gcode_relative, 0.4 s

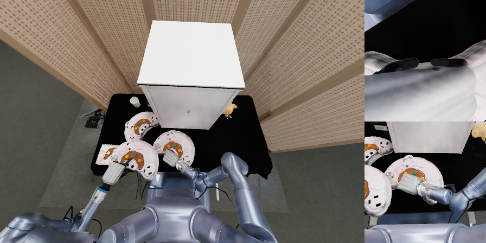R 269 47 50, 1 -1 -100, 46 89 0, 21, tips 6 101 107, -7 123 137, -14 88 86, -30 82 72, -47 87 66. L 217 301 153, 25 -33 -91, 91 -24 34, 67, tips -14 97 127, -8 151 141, 8 84 88, 24 83 75, 41 91 65. Camera 222 -24 901, 37 -1 -93, 0 -100 2

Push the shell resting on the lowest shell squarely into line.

T1 G91 G1 X2.8 Y0.1 Z-0.6 A0.0 B0.0 C0.0 S19.7
T2 G91 G1 X0.0 Y0.0 Z0.0 A0.0 B0.0 C0.0 S22.9
